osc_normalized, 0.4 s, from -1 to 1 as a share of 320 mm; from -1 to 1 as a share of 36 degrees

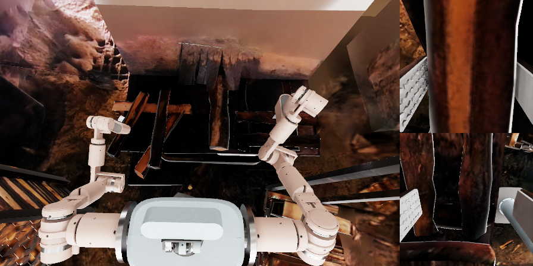R 469 -414 230, 0 -9 -100, -100 -2 0, 82. L 512 417 24, 28 -14 -95, -37 -93 2, 68. Camera 76 -30 1238, 32 0 -95, 2 -100 1

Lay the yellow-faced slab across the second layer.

[0.000, 0.000, 0.000, 0.000, 0.000, 0.000, -1.00, -0.021, -0.066, 0.161, 0.002, 0.003, 0.006, 0.34]
